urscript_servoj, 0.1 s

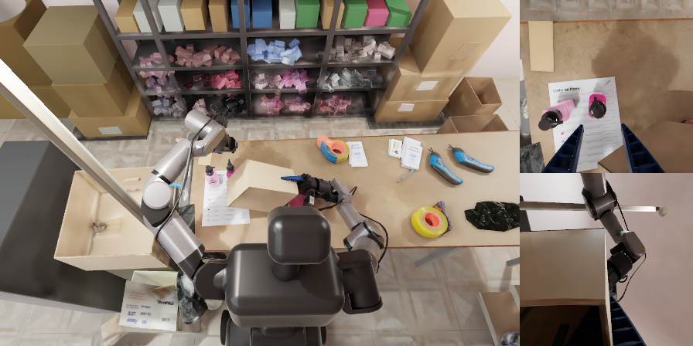R joints -42 -33 34 -58 9 -86 -109, 394 -23 231, -8 84 54, 6 -54 84, 4. L joints -117 68 -88 -76 -70 -78 -124, 510 204 256, 34 -9 -94, -3 -100 9, 42. Camera -155 48 1209, 51 2 -86, 0 -100 -2
servoj([-0.7380, -0.5762, 0.5856, -1.0103, 0.1637, -1.5069, -1.9104]) # right
rq_move(246) # right
servoj([-2.0365, 1.1848, -1.5389, -1.3252, -1.2249, -1.3584, -2.1682]) # left
rq_move(150) # left

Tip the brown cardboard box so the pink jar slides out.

servoj([-0.7374, -0.5768, 0.5818, -1.0157, 0.1624, -1.5051, -1.9100]) # right
rq_move(255) # right
rq_move(148) # left
